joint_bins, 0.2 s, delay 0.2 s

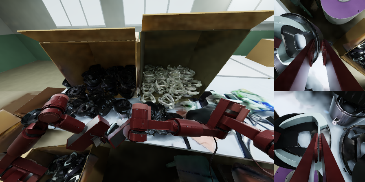R joints 12 93 16 -100 37 89 47, 525 110 813, 43 37 -82, 68 -73 3, 1. L joints 4 68 -48 -113 116 -108 -103, 462 195 802, 4 -32 -95, -60 75 -28, 12. Base. Camera 320 -1 1306, 74 2 -67, 1 -100 -2

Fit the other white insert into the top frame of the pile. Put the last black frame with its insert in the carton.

128 128 128 128 128 127 128 0 128 128 128 128 128 128 128 0 128 128 128
